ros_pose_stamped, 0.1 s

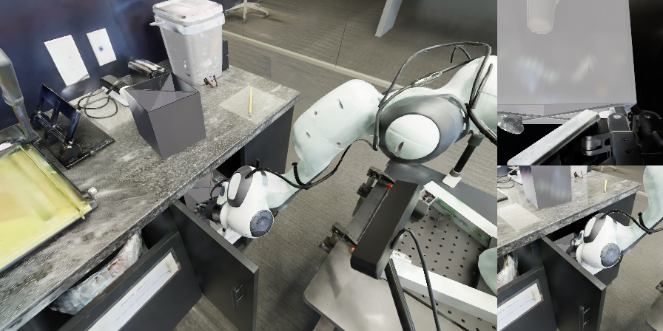R 760 259 154, 81 -4 -59, 5 100 -1, 4. Camera 278 548 909, 46 -52 -72, -74 -67 0
pose: {position: {x: 0.7599, y: 0.2590, z: 0.1536}, orientation: {x: 0.021, y: 0.891, z: -0.014, w: 0.454}}
gripper: {position: 0.0036}

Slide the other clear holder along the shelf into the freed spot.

pose: {position: {x: 0.7507, y: 0.2576, z: 0.1537}, orientation: {x: 0.025, y: 0.892, z: -0.014, w: 0.451}}
gripper: {position: 0.0003}
